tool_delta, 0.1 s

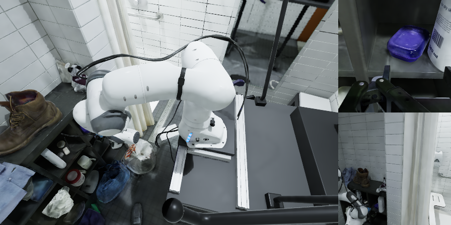R -469 962 590, -86 36 37, 39 -3 92, 78. Camera 997, 0 80 61, 100 0 0

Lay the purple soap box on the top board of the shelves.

R486492515503498502501
